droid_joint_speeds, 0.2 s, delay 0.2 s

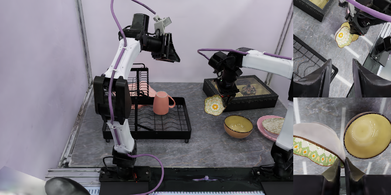R joints 39 93 86 -70 16 30, 261 -130 177, 35 -7 -93, 10 -99 11, 6. L joints -14 74 93 -48 47 -2, 269 109 389, 39 -86 -34, -77 -51 40, 30. Camera -625 226 790, 83 -1 -55, 0 -100 0

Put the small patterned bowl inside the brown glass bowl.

[-0.59, 0.06, -0.08, -0.14, -0.45, -0.29, 1.00, 0.00, 0.00, 0.00, 0.00, 0.00, 0.00, 0.64]
